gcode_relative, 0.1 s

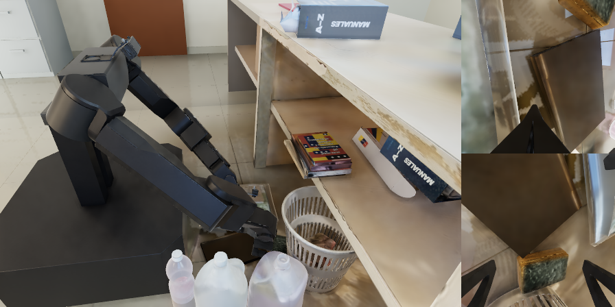R 472 -171 -305, 6 40 -92, 34 85 39, 99. L 406 -15 -332, 15 -48 -87, -10 -88 46, 0. Camera 252 -850 573, 12 82 -56, 99 -14 0

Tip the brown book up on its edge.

T1 G91 G1 X0.0 Y-0.5 Z-0.4 A0.0 B0.0 C0.0 S100.0
T2 G91 G1 X0.7 Y0.4 Z-1.9 A0.2 B0.3 C0.4 S0.0
